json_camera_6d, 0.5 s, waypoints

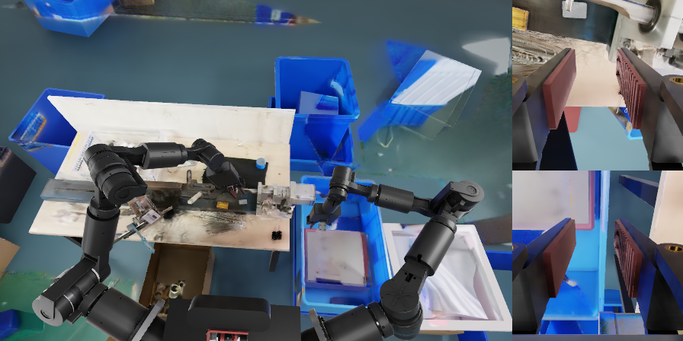R 254 235 1258, -1 44 90, -100 -6 2, 32. L -73 97 1244, 30 48 83, 94 -28 -18, 33. Camera 1320, 2 -53 -85
{"right": {"position": [0.254, 0.235, 1.258], "rotation": [-0.061, 0.897, -0.437, -0.998, -0.061, 0.015], "gripper": 0.032}, "left": {"position": [-0.073, 0.097, 1.244], "rotation": [-0.147, -0.832, 0.535, 0.942, -0.282, -0.180], "gripper": 0.033}}

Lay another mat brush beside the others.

{"right": {"position": [0.254, 0.235, 1.258], "rotation": [-0.060, 0.898, -0.437, -0.998, -0.059, 0.015], "gripper": 0.032}, "left": {"position": [-0.154, -0.027, 1.337], "rotation": [-0.519, -0.723, 0.456, 0.833, -0.548, 0.078], "gripper": 0.047}}
